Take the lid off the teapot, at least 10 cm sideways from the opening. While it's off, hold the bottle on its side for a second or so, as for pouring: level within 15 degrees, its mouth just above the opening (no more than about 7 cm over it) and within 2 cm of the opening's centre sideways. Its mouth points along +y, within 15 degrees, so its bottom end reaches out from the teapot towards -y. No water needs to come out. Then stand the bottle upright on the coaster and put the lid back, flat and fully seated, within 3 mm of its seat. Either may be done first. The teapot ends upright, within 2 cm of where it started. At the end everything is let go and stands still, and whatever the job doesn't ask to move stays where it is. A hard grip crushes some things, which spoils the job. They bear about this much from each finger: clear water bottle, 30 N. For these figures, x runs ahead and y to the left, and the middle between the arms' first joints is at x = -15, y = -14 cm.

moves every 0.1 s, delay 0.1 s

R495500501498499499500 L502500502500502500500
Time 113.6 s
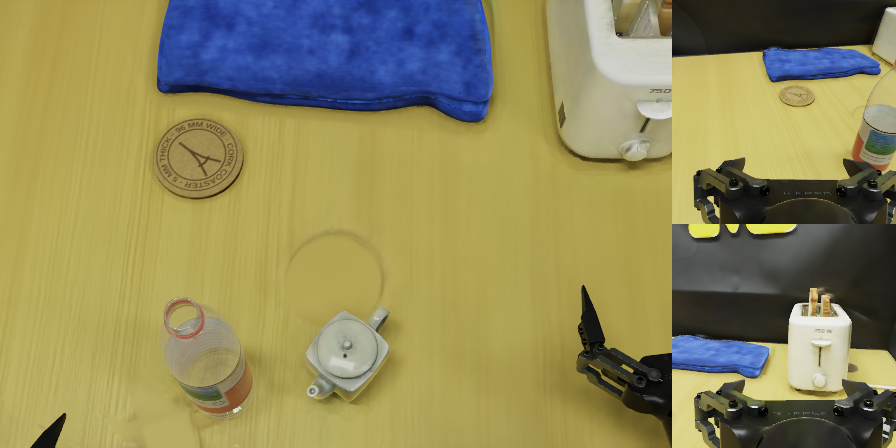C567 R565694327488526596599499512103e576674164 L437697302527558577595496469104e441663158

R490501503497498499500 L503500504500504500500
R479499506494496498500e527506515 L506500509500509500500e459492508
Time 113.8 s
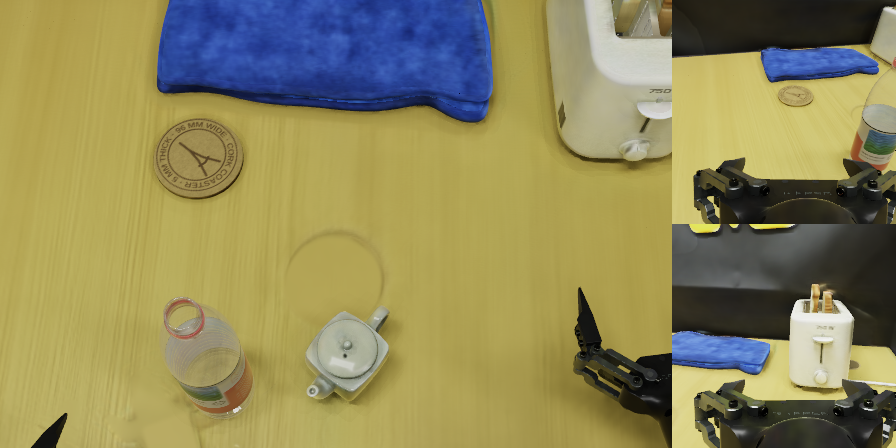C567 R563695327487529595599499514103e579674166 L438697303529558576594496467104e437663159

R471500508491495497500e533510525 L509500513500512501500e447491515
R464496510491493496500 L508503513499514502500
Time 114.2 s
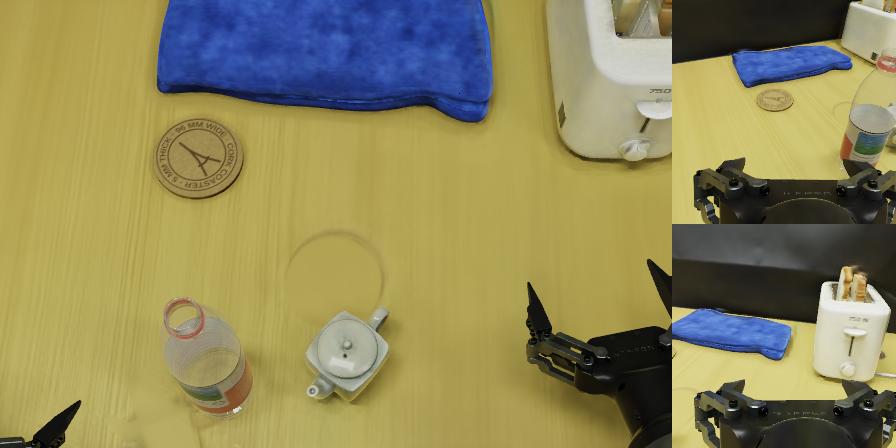C567 R551697329482545587597496522103e586680177 L442696308544558569585497448104e420661167

R470495507492495497483e600486574 L507500513500511501500e461492525
R466499503490493496483 L511500514500515500500e455488532
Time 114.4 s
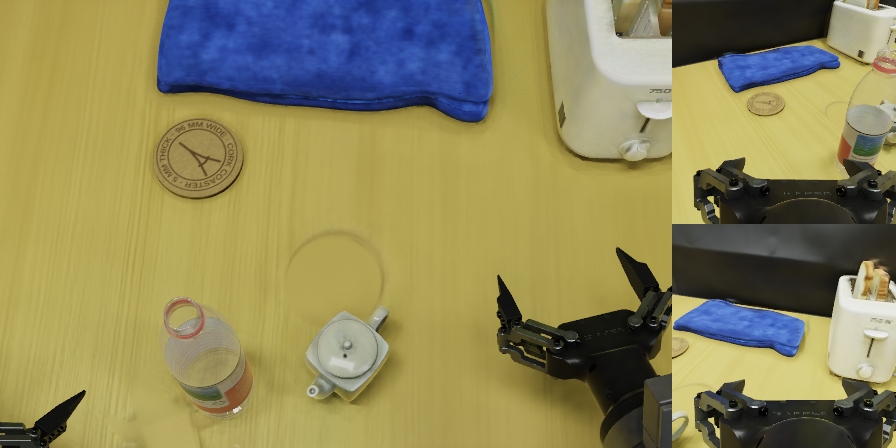C567 R545695331479547586597499524100e597680188 L444696311549558565581497442104e411660172

R473505498489493493487e608459604 L506502512500512501500
R474509491487493491478e575457603 L506501512500511501500
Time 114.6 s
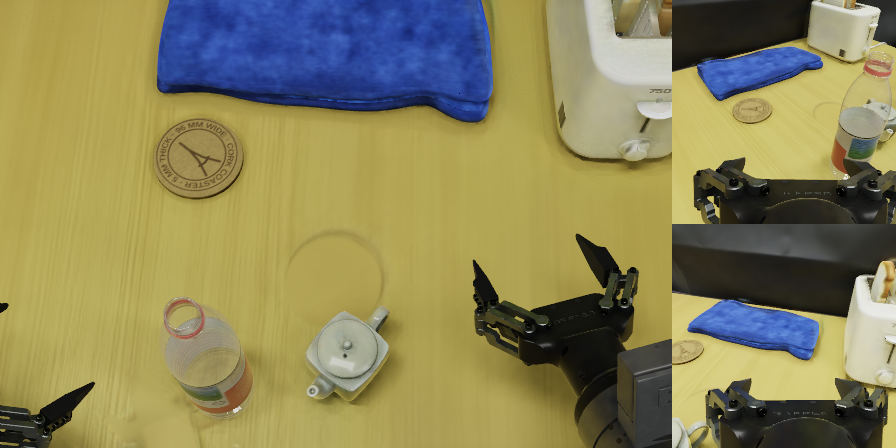C567 R538696331477554581596499528087e615674207 L446696313554559560575498434104e404658178

R472504488487492492481e543462595 L510500513500514501500
R476496493493493495486 L506499512500511501500e471487531
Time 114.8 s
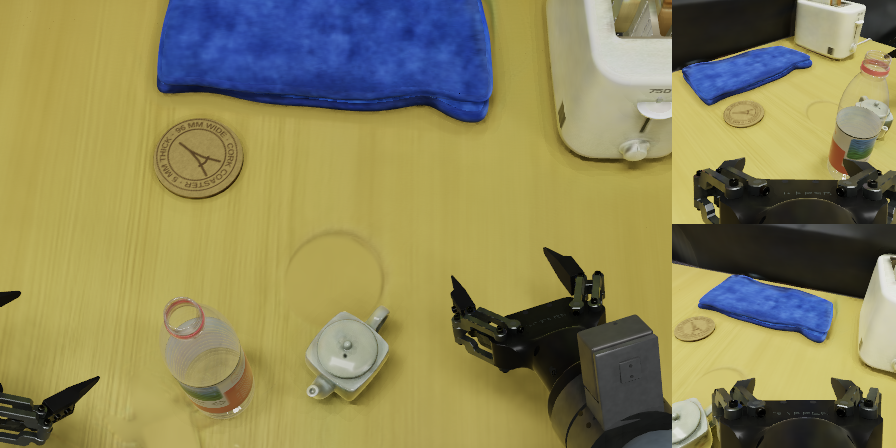C567 R532698327476564573594497534073e625668224 L448696315560559554568499426104e398656184

R478495491494494496477 L506500507499510500500e474484526
R473501481490494496480e500483554 L509501504499513501500
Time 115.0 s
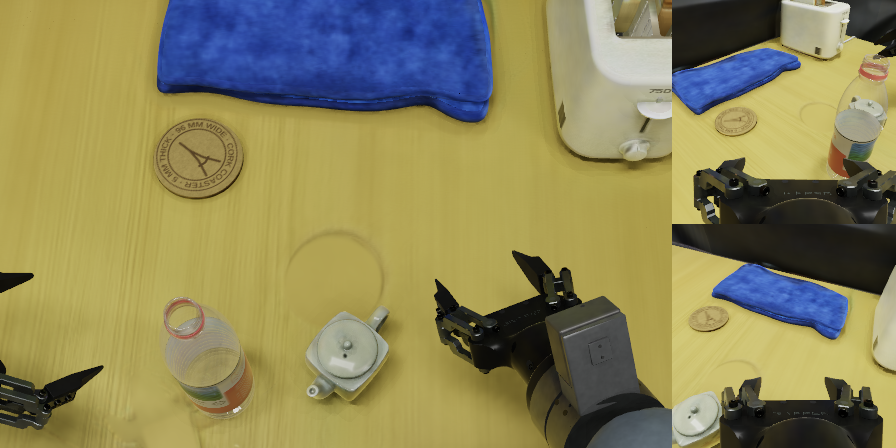C567 R528699325475569568593497537064e627664236 L450696317564559549562498422104e392654191

R476496486493495496486 L507501504500511501500
R475496486493494497478 L507500499500511501500
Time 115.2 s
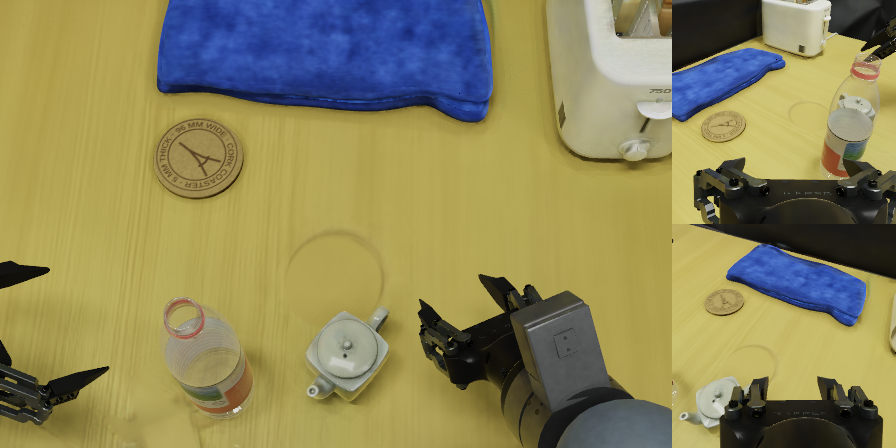C567 R523698322475574563591496541051e626662245 L452696317567560543555499416104e388651196

R472500481491494497481e487489545 L510500493500513500500
R477498486493495497486 L509499494500512500500
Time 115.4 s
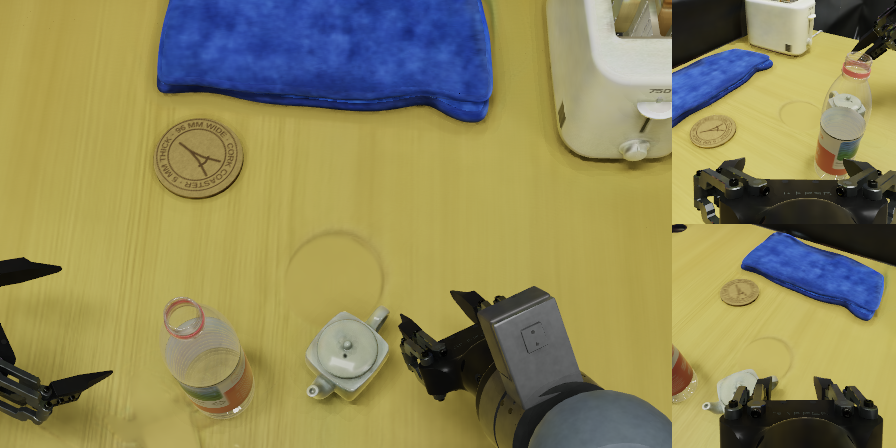C567 R518698316474579556589498545036e623660254 L454696316571560536546499411104e386649200

R481499489494495497500 L508500493500511501500
R484501490494496497500e488489529 L509499492500510501500
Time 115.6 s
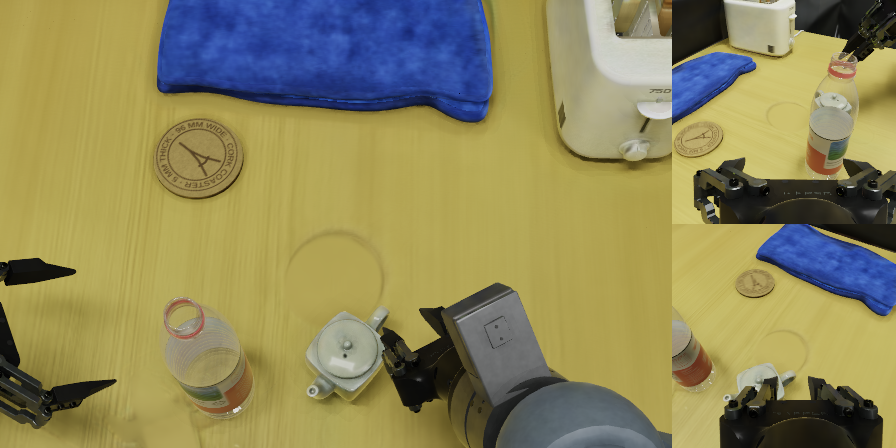C567 R514698313474582551587498548032e620659261 L456696314574561530539499408104e384647203

R486500492495497498500e491484530 L508499492500509501500
R491499495497498498500 L506499493500508500500
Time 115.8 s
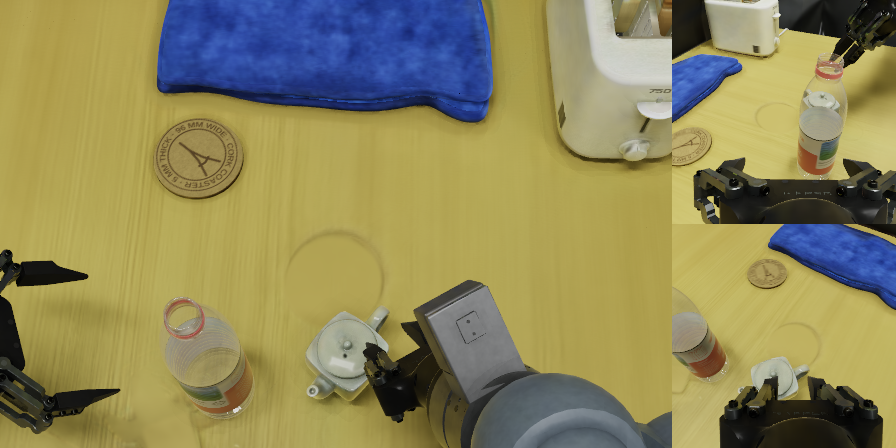C567 R510698311473584547586499551032e618657266 L458696312575561525532499405104e382646205

R493500496497499499500 L505499495500507500500
R494500497e498483518 L505499495500506500500
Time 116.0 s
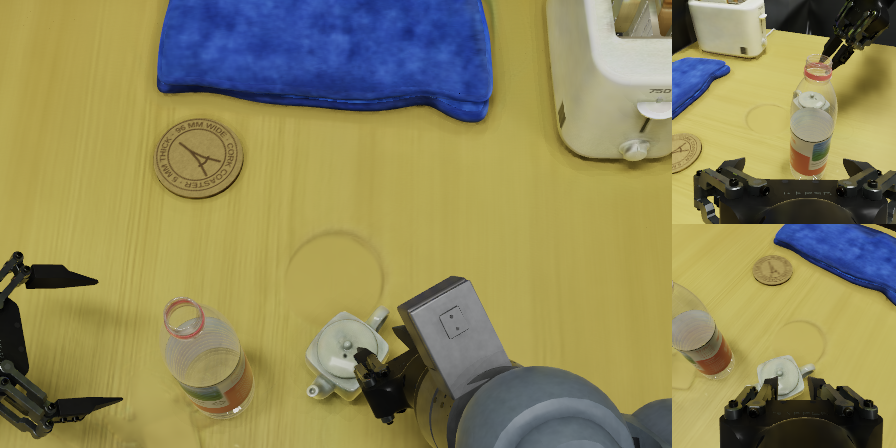C567 R509698310474586544586500552032e617654269 L459696310576561521527499404104e381645207

R496500499499499499500e501476520 L505499496500506500500
R498500500 L504499496500505500500e493488510
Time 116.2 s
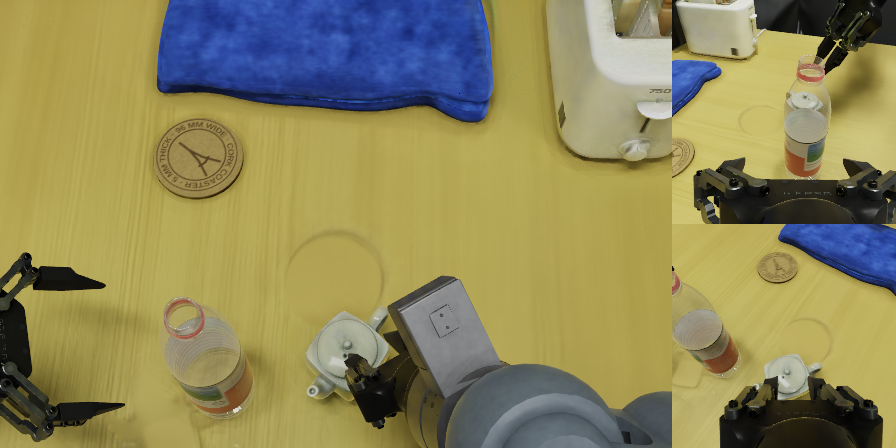C567 R508698309474586543585500552032e616652272 L460695309577561518523499403104e380643209

R498501499499500499500 L503499497500504501500e493486509
R499501498e501481513 L503501496500504501500
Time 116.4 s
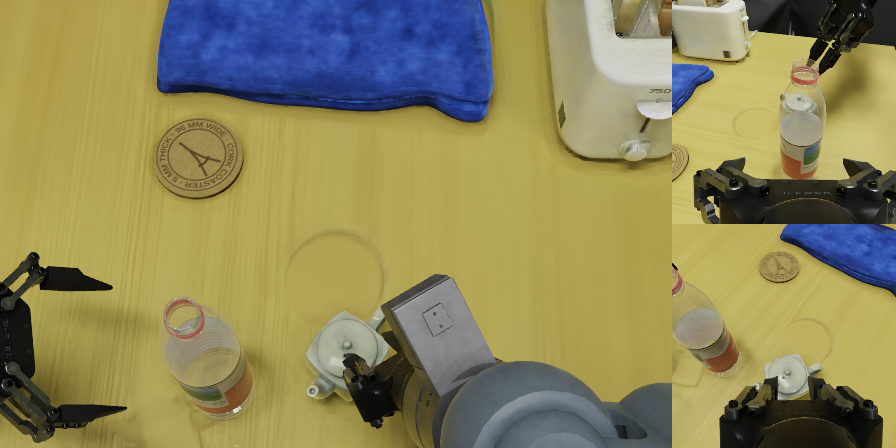C567 R507699308474587542585500552032e616648275 L461695308577562515519499402104e379641211

R500500501e504474514 L504500496500505500500
R502499503 L502499498500503500500
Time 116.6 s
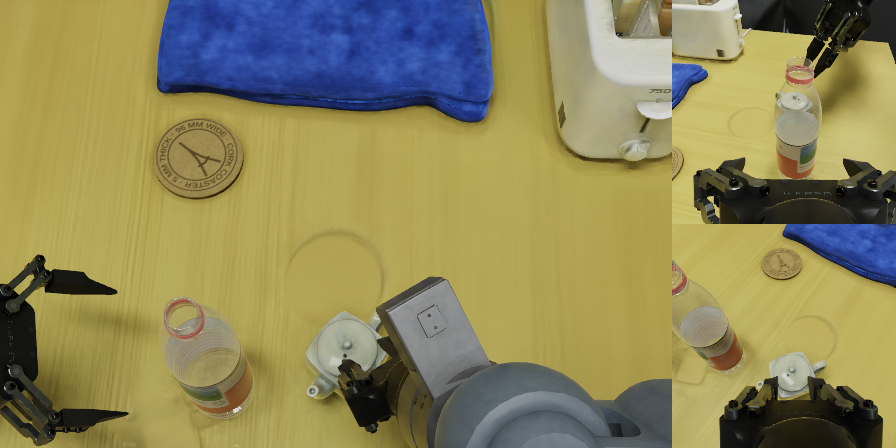C567 R507698309474587542585500552032e616646277 L462695307578562513517499401104e378640212

hold
Re502493503 Le498495502
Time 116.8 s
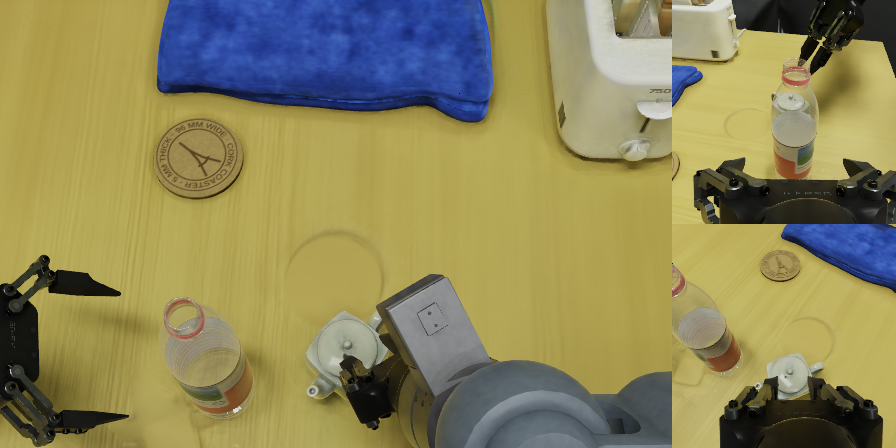C567 R507698309474587542585500552032e617644278 L462695307578562512516499401104e378639213

Re502491504 Le498495502
hold
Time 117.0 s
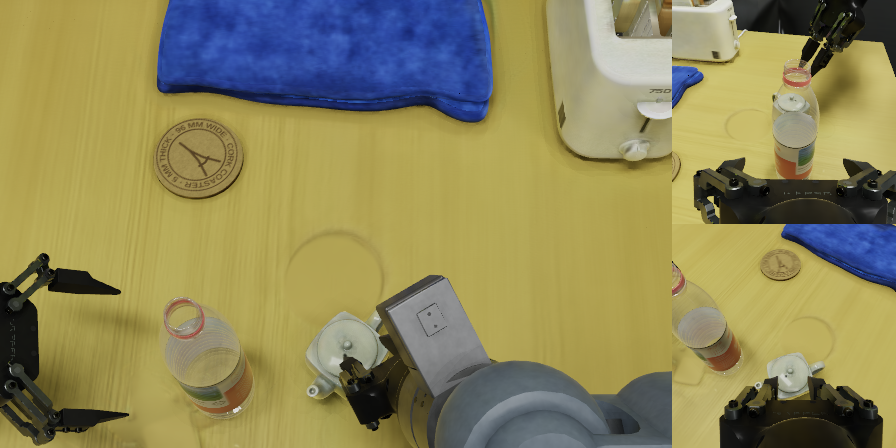C567 R507698309474587543585500552032e617643278 L461695308578562512516500401104e378639213

hold
hold
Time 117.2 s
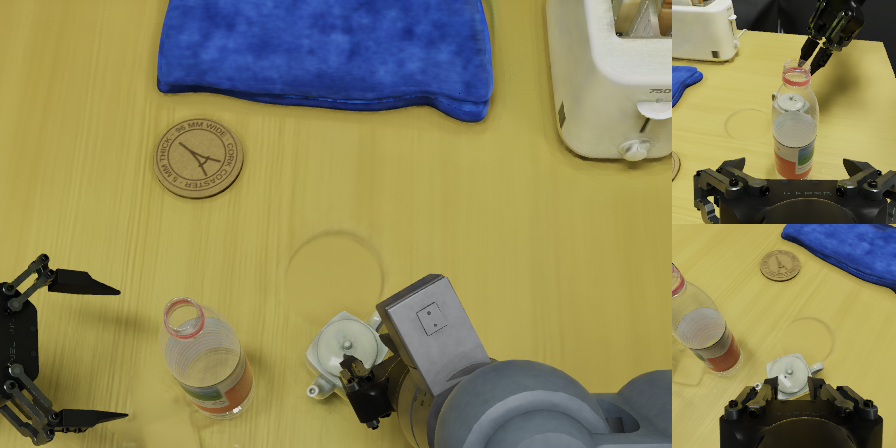C567 R507698309474587543585500552032e617643278 L461695308578562512516500401104e378639213

hold
hold
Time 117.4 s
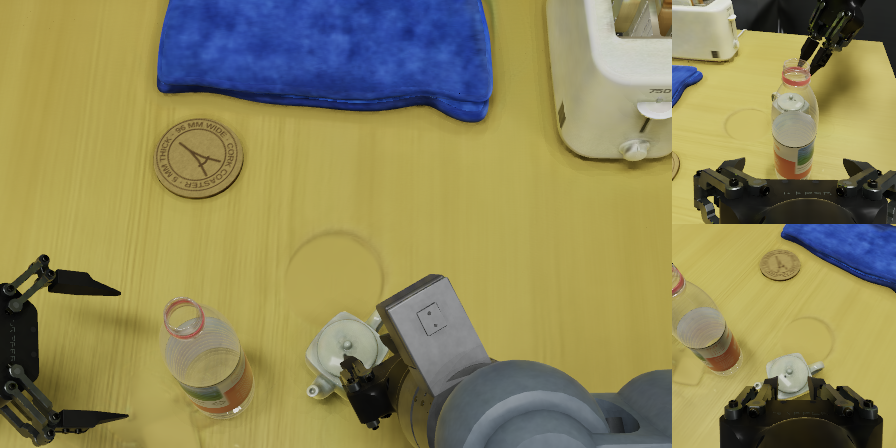C567 R507698309474587543585500552032e617642279 L462695307578562512516499401104e378639213

hold
hold
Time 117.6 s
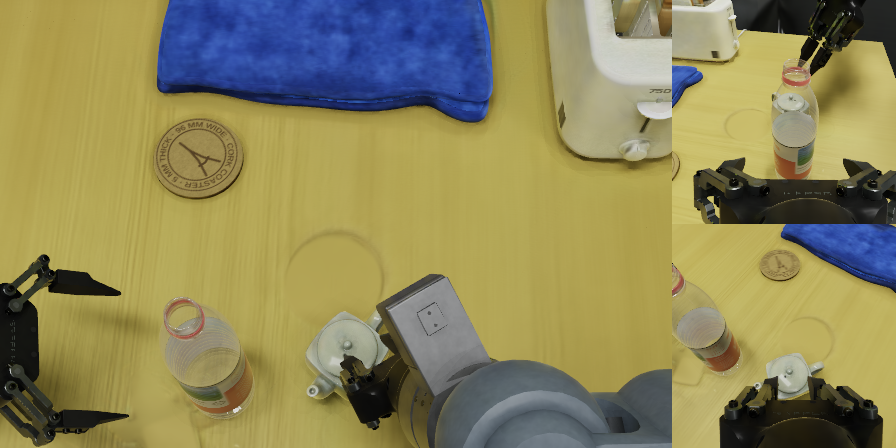C567 R507698309474587542585500552032e617642279 L462695307578562512516499401104e378639213

hold
R499504502 L505504500
R498509504 L510508500
R496517506500500500494e498490508 L517512500
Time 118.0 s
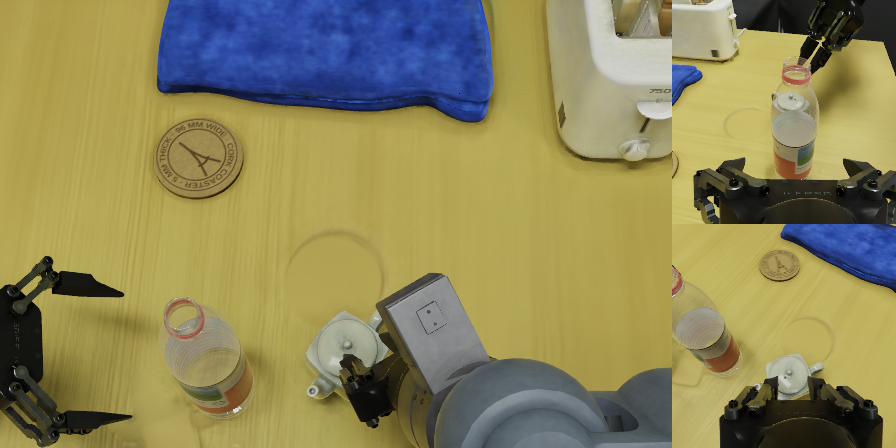C567 R507700310474587543585500552032e617642279 L463697307578562512516499401104e378639214

R493522506500499500495e496487511 L521515501
R496519508 L524517502
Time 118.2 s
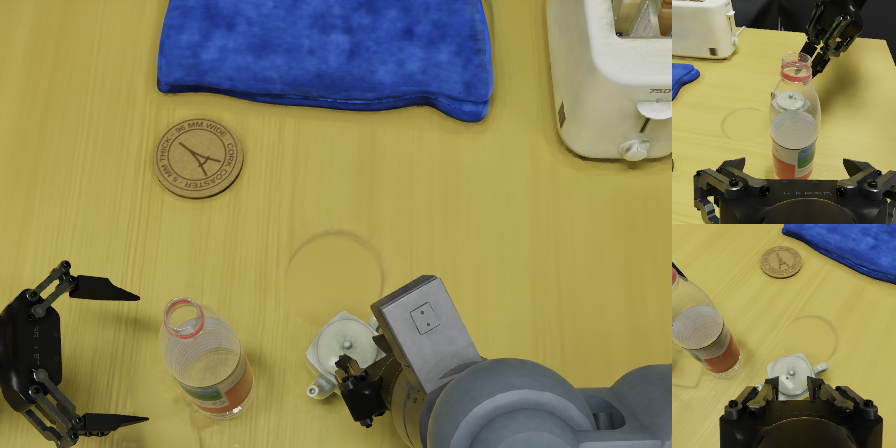C567 R505704311474587543585500553028e616640280 L467701308578562512516499401104e379641215

R496517507 L524516504
R496513505e495490509 L521513503
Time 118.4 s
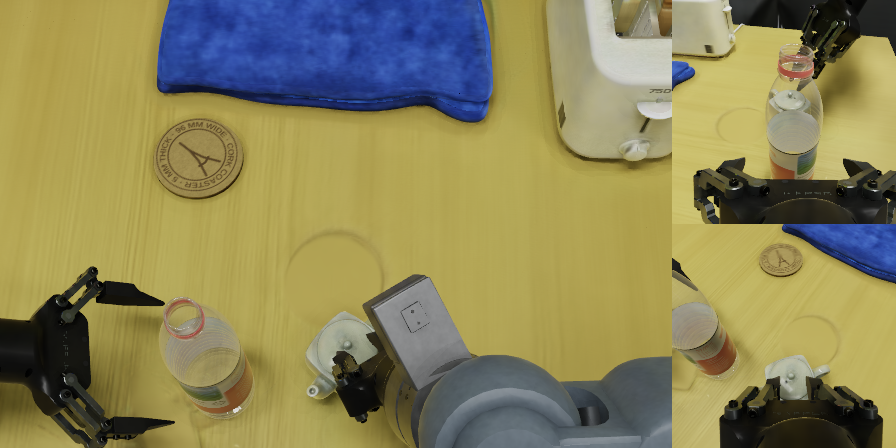C567 R505708313474587543585500553028e615639282 L472705308578562512516499401104e380645217

R497510504e495486511 L517511503
R499505505 L511507503
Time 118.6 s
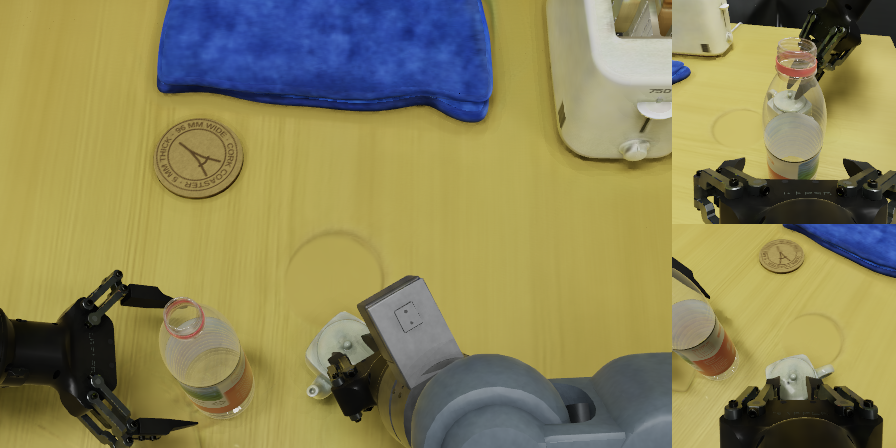C567 R504710313474587542585500553028e614638283 L476707308578562512516499401104e381648218

R498505503 L507504503
R498502501 L502501503
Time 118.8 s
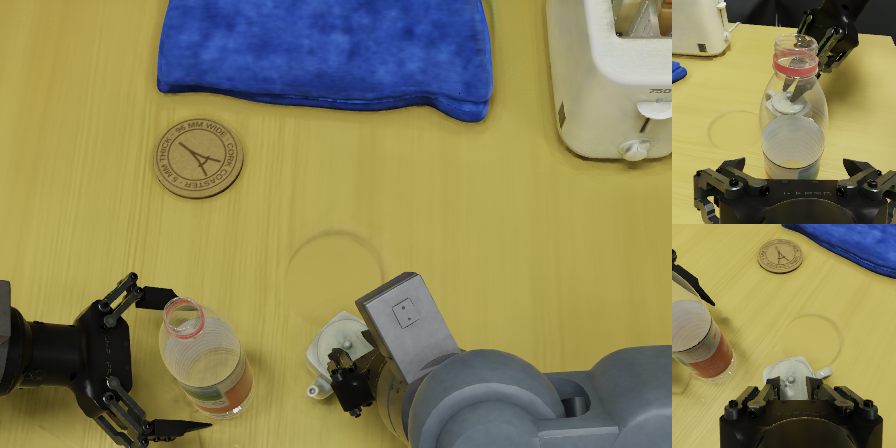C567 R504711314474587543585500553028e614637284 L477708309578562512516499401104e382649219

Re498494504
R499500500500500500493e498494504 L499500501500500500493
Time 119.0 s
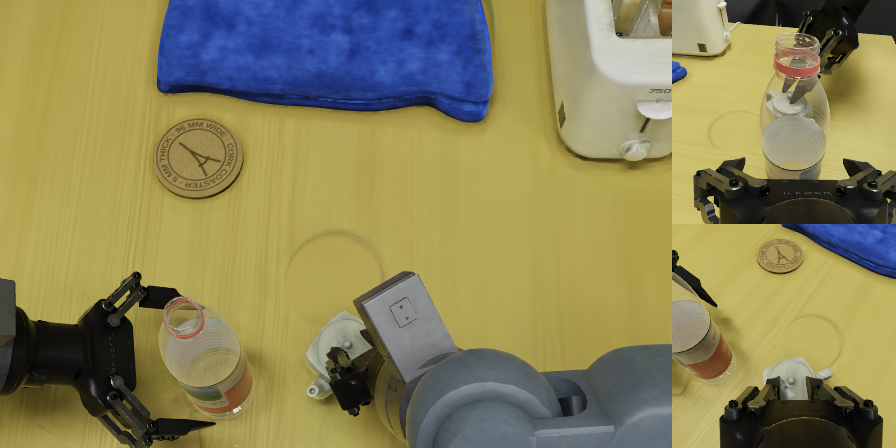C567 R504711314474587542585500552028e614636284 L478708309578562512516499401104e382650219

R499499500500500500493 L499500501500500500493
R499500499500500500486 L500499501500500500486
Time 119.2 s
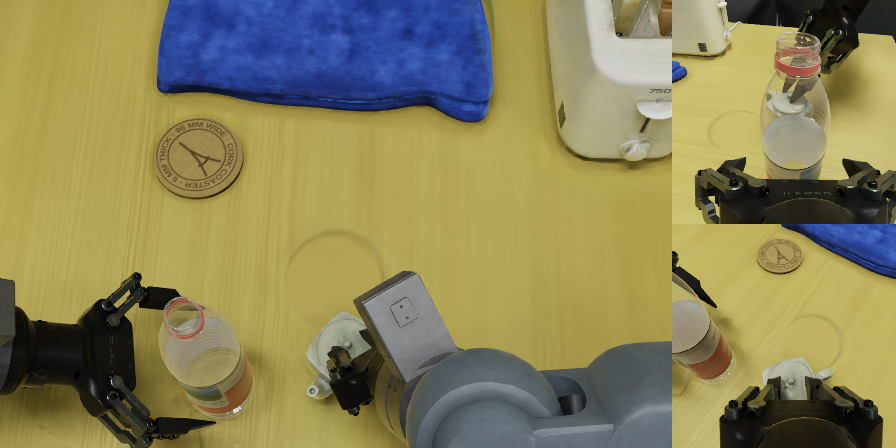C567 R504711314474587542585500552023e613635285 L477708309578562512516499401099e382650219

R499500500500500500487 L500499501500500500486
R499500500500500500489 L500500500500500500486
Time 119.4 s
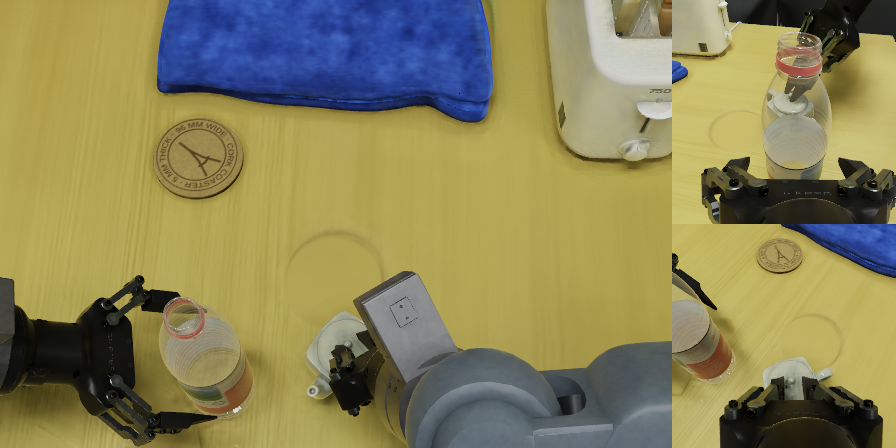C567 R504711314474587542585500552013e613635285 L477708309578562512516499401089e382650219

R500500500500500500492 L500500500500500500486
R500500500500500500494 L500500500500500500486
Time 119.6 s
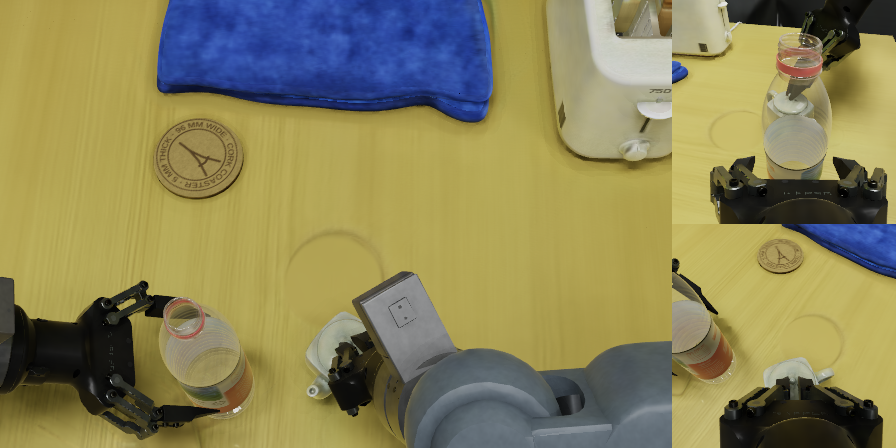C567 R504711314474587542585500552008e613635285 L477708309578562512516499401081e382650219

R500500500500500500495 L500500500500500500486
R500500500500500500495 L500500500500500500486
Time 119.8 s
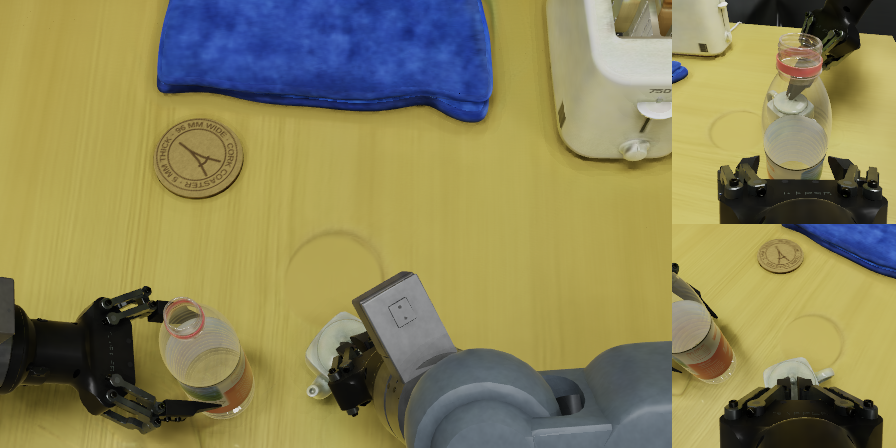C567 R504711314474587542585500552008e613635285 L477708309578562512516499401071e382650219

R500500500500500500495 L500500500500500500486
L500500500500500500486
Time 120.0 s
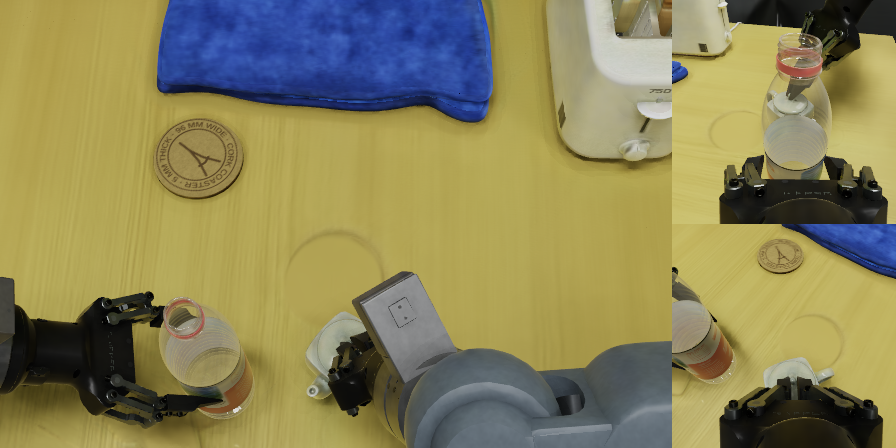C567 R504711314474587542585500552008e613635285 L477708309578562512516499401062e382650219

L500500500500500500486
L500500500500500500486
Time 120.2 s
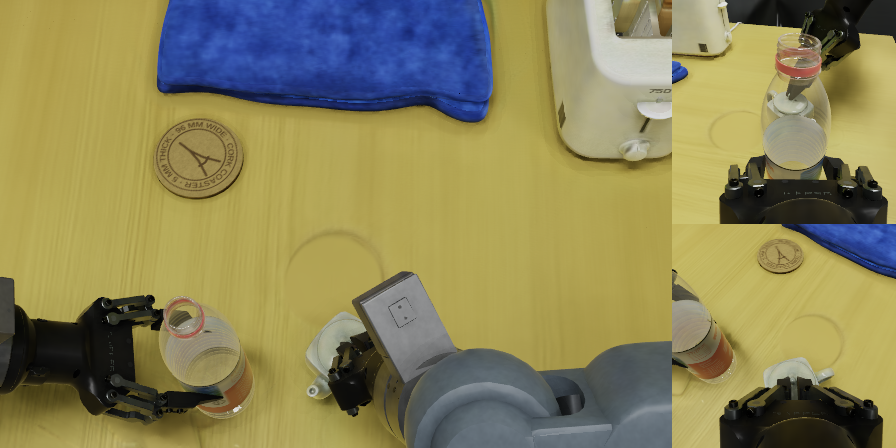C567 R504711314474587542585500552008e613635285 L477708309578562512516499401060e382650219

L500500500500500500493
L500500500500500500493
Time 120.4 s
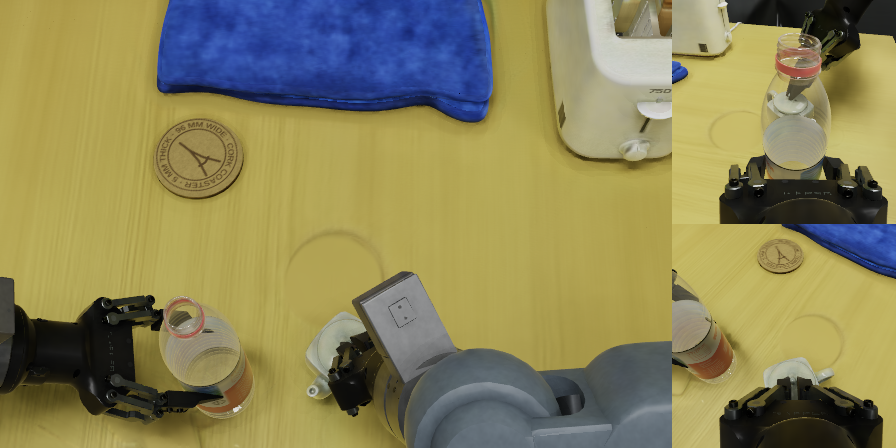C567 R504711314474587542585500552008e613635285 L477708309578562512516499401060e382650219

R500498500 L500498500500500500493
R500496500 L500496500
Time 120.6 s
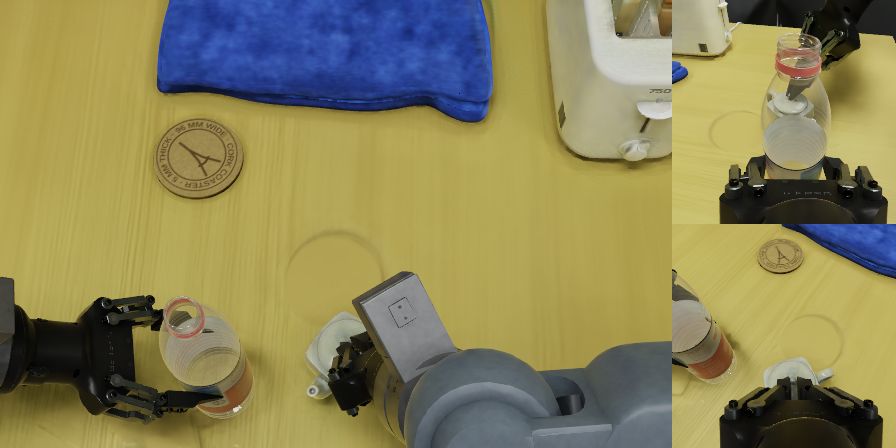C567 R504711314474587542585500552008e613635285 L477708309578562512516499401060e382650219

R500493500 L500492500
R499491500e499485506 L501489499
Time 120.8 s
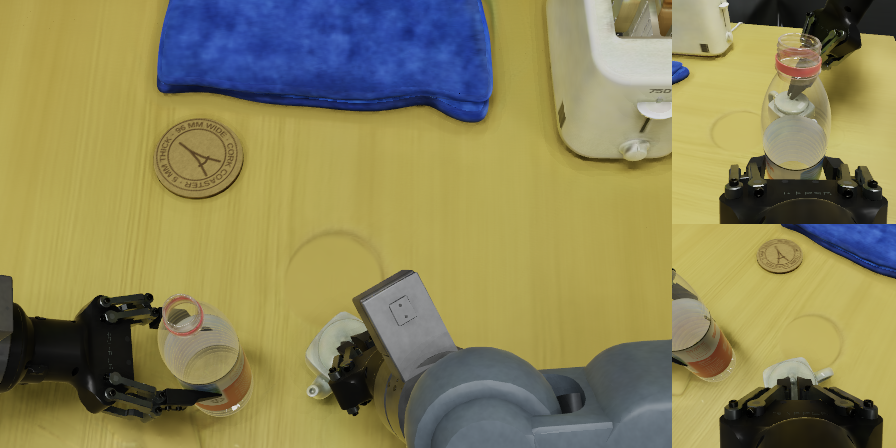C567 R504710314474587542585500552008e613633286 L477706310578562512516499401060e382649219

R499487500e499481508 L501486499
R499483500 L501483498
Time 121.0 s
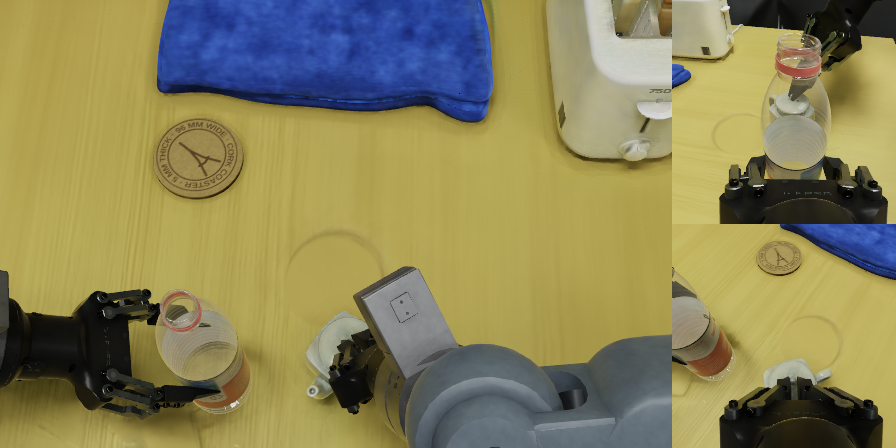C567 R504708314474587542585500552008e613631287 L477704310578562512516499401060e381648219

R499479500 L501480499
R499474500 L502478498
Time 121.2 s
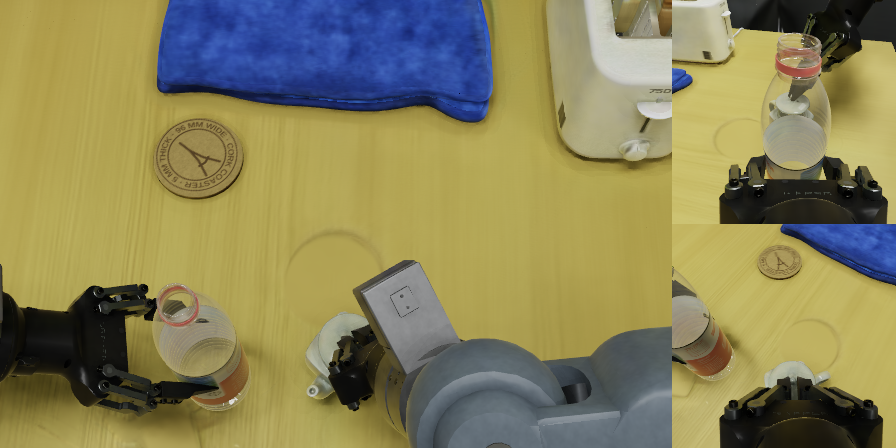C567 R504704314475587542585500552008e613629288 L477700310578562512516499401060e381646220

R499483501 L502486498
R500494501e500490503 L501496498
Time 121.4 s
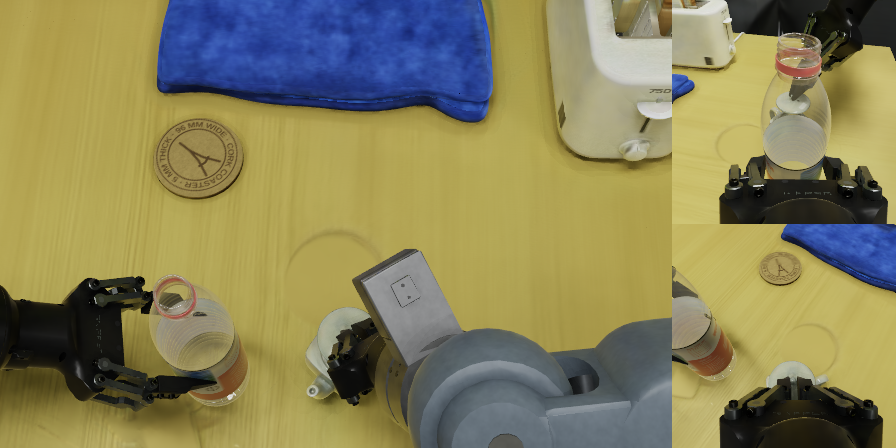C567 R503700314474587542585500552008e613627288 L477697310578562513516500401060e380645220

Re500493502 L501500498
hold
